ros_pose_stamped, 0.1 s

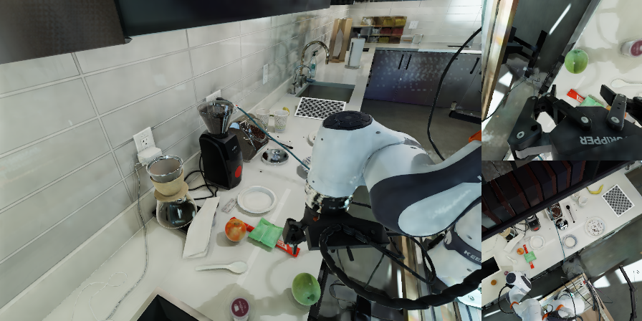R 361 194 143, 2 -1 -100, 88 48 1, 88. Camera 348 574 640, 39 -74 -55, -90 -44 -3
pose: {position: {x: 0.3607, y: 0.1943, z: 0.1429}, orientation: {x: 0.510, y: 0.860, z: 0.000, w: 0.014}}
gripper: {position: 0.0878}

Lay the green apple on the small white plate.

pose: {position: {x: 0.3645, y: 0.2187, z: 0.1390}, orientation: {x: 0.518, y: 0.855, z: 0.008, w: 0.004}}
